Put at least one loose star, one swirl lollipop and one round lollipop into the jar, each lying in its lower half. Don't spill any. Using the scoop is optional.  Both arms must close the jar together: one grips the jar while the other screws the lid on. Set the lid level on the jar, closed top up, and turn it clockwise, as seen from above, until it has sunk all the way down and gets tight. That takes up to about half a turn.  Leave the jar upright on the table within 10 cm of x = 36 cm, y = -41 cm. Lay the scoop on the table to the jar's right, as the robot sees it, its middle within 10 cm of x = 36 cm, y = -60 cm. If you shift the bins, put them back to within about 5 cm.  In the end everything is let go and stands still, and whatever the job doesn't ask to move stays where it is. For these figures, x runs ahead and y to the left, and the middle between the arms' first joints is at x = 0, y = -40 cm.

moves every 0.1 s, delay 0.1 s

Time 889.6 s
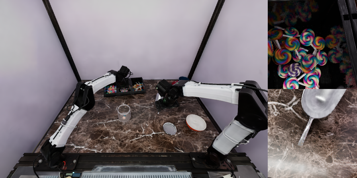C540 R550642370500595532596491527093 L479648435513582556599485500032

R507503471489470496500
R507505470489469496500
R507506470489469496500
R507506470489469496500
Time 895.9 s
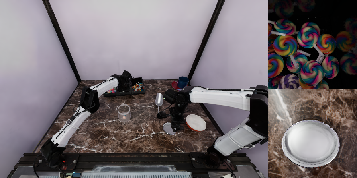C540 R560650344502600498516502599093 L479660437508584554600491499021

L501502499499500499495
L501501499499500499507
L501502499
L501502499
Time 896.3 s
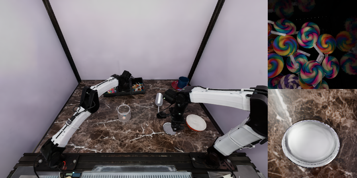C540 R560650344502600498516502599093 L479660437508584554600491499021

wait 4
R496510499 L502495502501500499500
R493520499 L503489504502500498500
R491528498 L503478505505500497500
R492532497 L504466508507500495500
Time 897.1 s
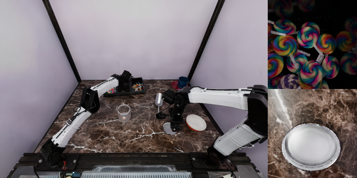C540 R559652345502600498515502599093 L479660437508584553600491499021

R497530496 L504452508509500494500
R499525497 L505437510511500492500
R501518498 L506438509511500492500
R502515497 L506423509513500491500
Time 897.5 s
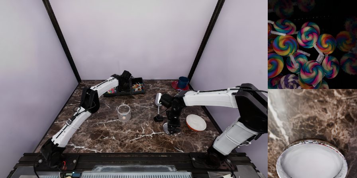C540 R557659345502600498514502599093 L479660437508584553600491499021

R503512496 L506423509514500491500
R504511495 L507424510514500490500
R505509494 L508426512515500490500
R506509494 L510430515515500490500
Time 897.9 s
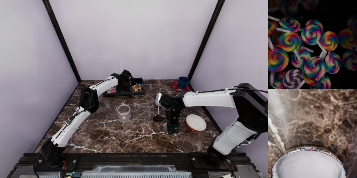C540 R556660346501600499515501599093 L478657435508585552600492499021

R506511493 L510420515517500489500
R506511493 L510421516517500489500
R505509494 L510424517518500489500
R503506496 L510429516517500489500
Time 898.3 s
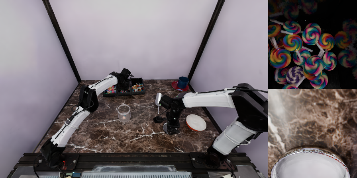C540 R557661345501600498515501599093 L478654435508585552600491499021

R503509496 L509421515518500488500
R503509496 L509427515517500489500
R503509496 L510422506516501489500
R503509496 L510429505515501490500
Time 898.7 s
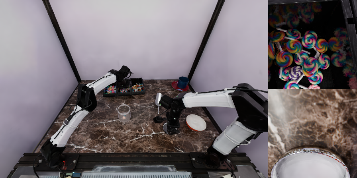C540 R557661345501600499515501599093 L478647435510583555599488499021

R503509496 L510423497514501490500
R503508496 L511427502515501489500
R503508496 L512427497514502489500
R503508496 L514434484509503491500
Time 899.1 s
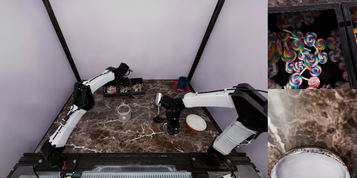C540 R557661345501600499515501599093 L476641433511582556599488498021

R503508496 L516439472506505492500
R503508496 L517442462503505494500
R503508496 L515448467503504494500
R503508496 L513451467501504495500
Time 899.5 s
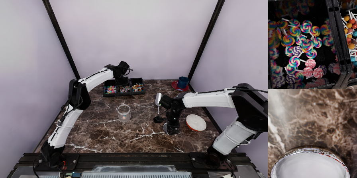C540 R557661345501600499515501599093 L478635424513585552599488495021

R503508496 L509460465498504496500
R503508496 L505466458495504498500
R503508496 L506466464497503497500
R503508496500501500495 L507464462497503497500
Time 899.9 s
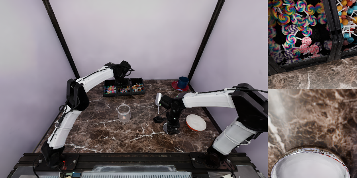C540 R557661345501600499515501599093 L479633413512590542599491492021

R503508496500501500495 L508465460496503497500
R503508497500501500494 L507467456494504498500
R503508498500501499494 L507467464497503496500
R503508499500501499494 L507466463497503496500
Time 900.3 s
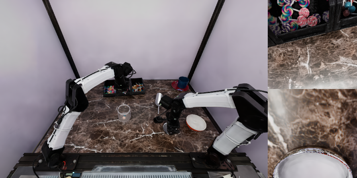C540 R557662344500600497515503599086 L479633398507596528599496488021

R504508500501501499494 L507465461496503496500
R504508500501501499495 L506467455494504497500
R504508500501501499495 L507470463496503497500
R504508500501501499507 L507473462496503496500
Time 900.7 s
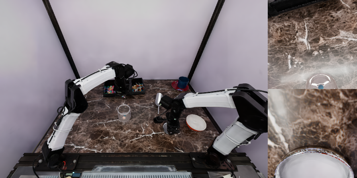C540 R557662344500600497515503599084 L480632388504598518599498486021

R504508499 L506474461495503496500
R504508499500501498507 L506475457494503496500
R501497501 L507479455494504497500
R497485502 L507485456494504497500
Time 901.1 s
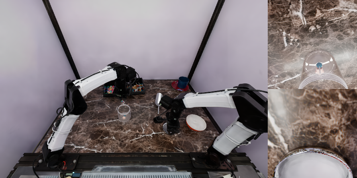C540 R556662344500600498515502599083 L480631376501600507598500482021

R497485502 L506485469497502496500
R494477504501501499507 L506481484501500494500
R495474505 L507478497504499492500
R495471505 L506477501505499492500
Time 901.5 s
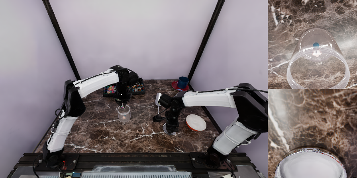C540 R555659345500600498516502599079 L480633367497600499598502479021

R495472504501501499507 L506477501506499492500
R498479502 L506477501506499492500
R500482500 L506478502506500492500
R501483501500500498507 L506484503505500494500
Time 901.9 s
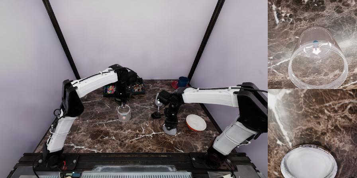C540 R552653346500600498516502599076 L480630366500600500598500480021

R499482503 L506494502503500496500
R498482503 L505503502
R498483503501500499507 L504505501
R499484502 L502504501
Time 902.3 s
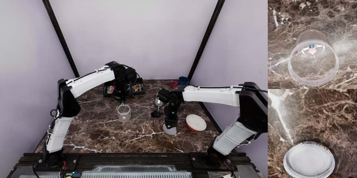C540 R552650346500600498516502599073 L481627367505600504598496480021

R500486502 L501503500
R500489502501501499507 L500503500
R501492501 L500503500
R501492501 L500503500
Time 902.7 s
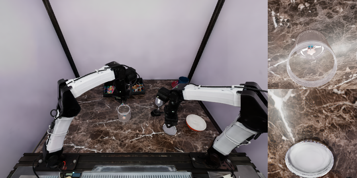C540 R551648346500600498516502599070 L481627367505600504598496480021

R501492502501500499507 L500503500
R501492502 L500503500
R500493502 L499503500
R500496501501500499507 L499503500
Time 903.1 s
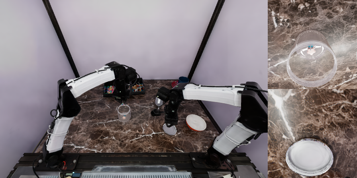C540 R551647347501600498516502599067 L481627367505600504598496480021

R501498500 L500503500
L500503500
R500499501500500500507 L499503500
L499502500
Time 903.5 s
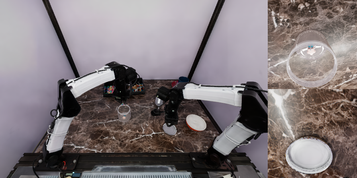C540 R552646346502600498516502599064 L481627367505600504598496480021

hold
R500501501500500501507
hold
hold
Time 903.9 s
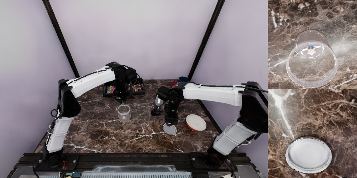C540 R552646347502600498516501599061 L481627367505600504598496480021

R500501500500500500507
hold
hold
R501501499500500500507
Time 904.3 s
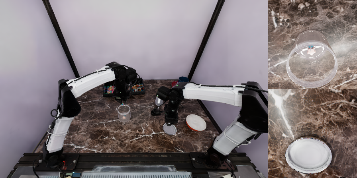C540 R552646347502600498516501599058 L481627367505600504598496480021

hold
hold
R501501499500500500507
hold
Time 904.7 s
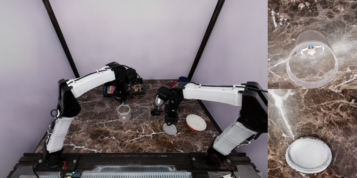C540 R552646347502600498516501599055 L481627367505600504598496480021

hold
R501501499500500500507
hold
hold
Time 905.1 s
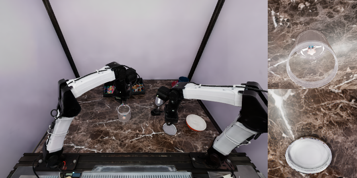C540 R552646347502600498516501599051 L481627367505600504598496480021

R501501499500500500507
hold
hold
R499499501500500501507
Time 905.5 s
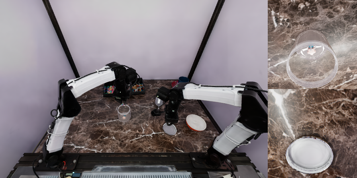C540 R552647346502600498516502599048 L481627367505600504598496480021

hold
hold
R499499500500500500507
hold
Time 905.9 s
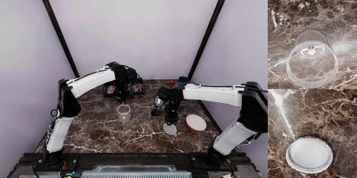C540 R552647346502600498516502599046 L481627367505600504598496480021

hold
R500499500500500500507
hold
hold
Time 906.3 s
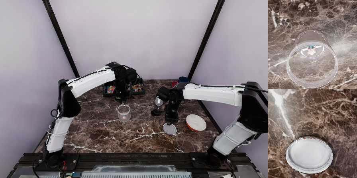C540 R552647346502600498516502599042 L481627367505600504598496480021

R499499500500500500507
hold
hold
R500499501500500500507
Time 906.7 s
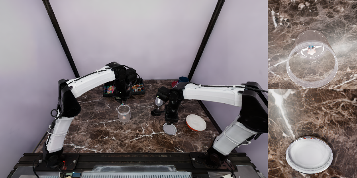C540 R552647346502600498516502599039 L481627367505600504598496480021

hold
hold
R499499500500500500507
hold
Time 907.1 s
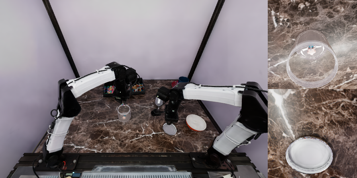C540 R552647346502600498516502599036 L481627367505600504598496480021

hold
R499499501500500501507
hold
hold
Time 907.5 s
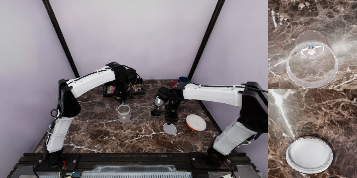C540 R552647346502600498516502599033 L481627367505600504598496480021

R499499501501500500507
hold
hold
R500499501500500500507
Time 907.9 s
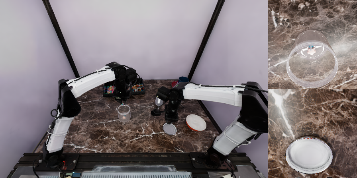C540 R552646346502600498516501599030 L481627367505600504598496480021

hold
hold
R500501499500500500507
hold
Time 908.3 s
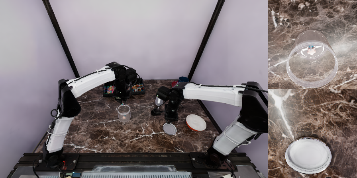C540 R551646347501600499516501599027 L481627367505600504598496480021

hold
R501501499499500500507
R502501499
R501501499
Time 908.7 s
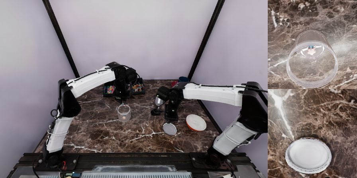C540 R551646347501600499516501599023 L481627367505600504598496480021

R501501499500500499507
hold
hold
R501501500500500500507
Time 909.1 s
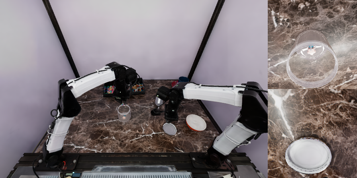C540 R551646347501600499516501599020 L481627367505600504598496480021

hold
hold
R501501499500500500507
R501501498
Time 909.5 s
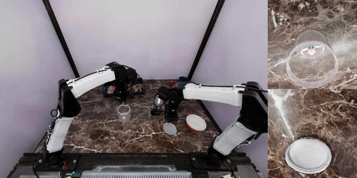C540 R551646347501600499516501599017 L481627367505600504598496480021

R501501498
R501501498499500500507
R501501499
R501501499
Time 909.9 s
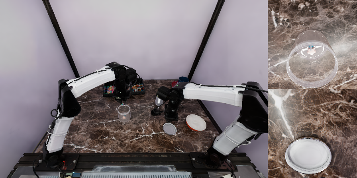C540 R551646347501600499516501599014 L481627367505600504598496480021

R501501498500500499507
R501501499
R501501499
R501501500500500500507
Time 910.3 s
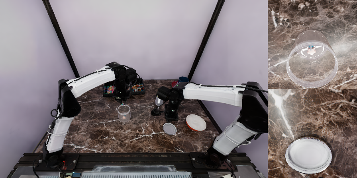C540 R552646347501600499516501599011 L481627367505600504598496480021

hold
hold
R500499500500500500507
hold
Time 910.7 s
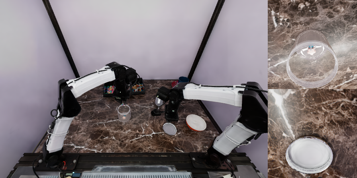C540 R552646346502600498516501599008 L481627367505600504598496480021

hold
R499499501500500500507
hold
hold
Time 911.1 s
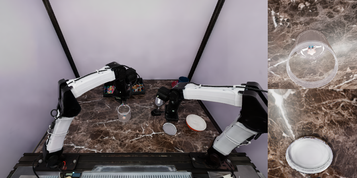C540 R552646346502600498516501599005 L481627367505600504598496480021

R499499501500500500507
hold
R499499501
R499499502500500501507
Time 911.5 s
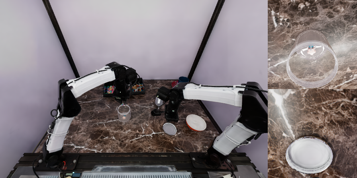C540 R552646346502600498516501599002 L481627367505600504598496480021

R499499501
R502507499500500501540 L500511501500500500505
R505514497501500500540 L500522502
R510521494500500500540 L501530504
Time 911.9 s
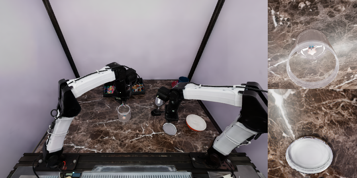C540 R552647346502600498516501599025 L481630366503600502598498480021

R513526492500500500540 L505525507502501497500
R512526494501500501540 L509517509505501494500
R510525495502499502533 L509514509505501494500
R505517498502498502515 L508513508505501494500
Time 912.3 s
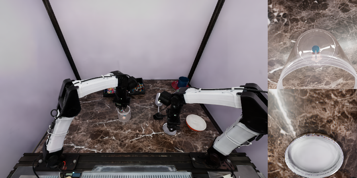C540 R557654343503600497518503598086 L480643365498600498598501480021

R502511500502498502508 L509510508505501493500
R499505502502498502500 L508502508505501493500
R500504501 L508494508505500494500
R502504499 L507487508505501494500
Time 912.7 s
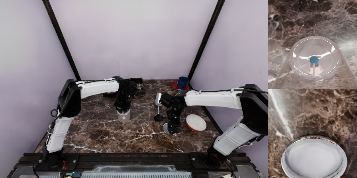C540 R557656343502600498517502598093 L480649365499600499598501480021

R502504498 L506485507505500495500
R502504498 L505485506504501495514
R501502499 L504485506504501495507
L504486505504501496500
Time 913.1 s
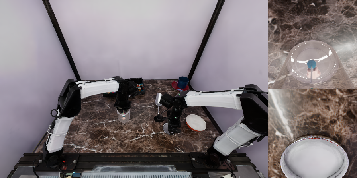C540 R557657343502600498516501599093 L481649366501600500598499480027

L503491504503500497500
L501497502
hold
hold
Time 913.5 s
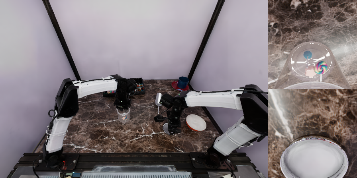C540 R557657343501600499516501599093 L482646367504600503598496480028

hold
hold
L499492499
L498485498
L498480498
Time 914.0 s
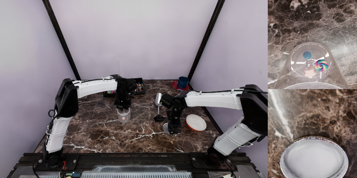C540 R557657343501600499516501599093 L482645367505600503598496480028

L499479499
L500479499
L499482498
L498484498
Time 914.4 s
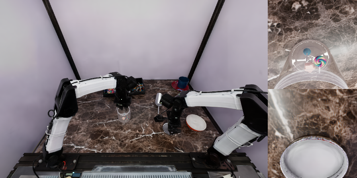C540 R557657343501600499516501599093 L482641367505600504598496480028

L499484498
L499485498
L499485498
L499489498
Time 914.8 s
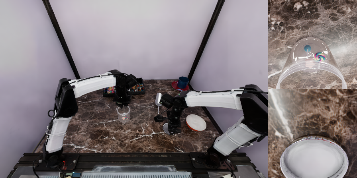C540 R557657343501600499516501599093 L482638367505600504598495480028

L499492498
L499495498
L500495498
L501495499
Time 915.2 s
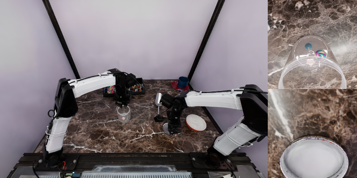C540 R557657343501600499516501599093 L481636367505600504598496480028

L501496499
L501498500
hold
L500502499
